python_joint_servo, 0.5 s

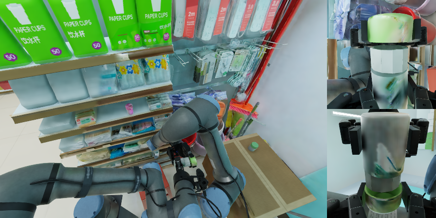R joints -51 -128 -115 -159 108 256, 173 -206 1107, -75 -22 63, -60 -20 -78, 50. L joints -167 -88 -129 -36 142 9, 174 -135 1089, 81 0 -59, -58 -20 -79, 46. Camera -101 -70 1786, 69 1 -72, -1 -100 -3
right.servo_j([-0.888, -2.227, -2.015, -2.771, 1.884, 4.460])
right.gripper.move(0.050)
left.servo_j([-2.923, -1.543, -2.243, -0.627, 2.485, 0.155])
left.gripper.move(0.046)

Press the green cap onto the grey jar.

right.servo_j([-0.875, -2.227, -2.013, -2.773, 1.893, 4.453])
right.gripper.move(0.010)
left.servo_j([-2.924, -1.545, -2.243, -0.629, 2.485, 0.152])
left.gripper.move(0.006)
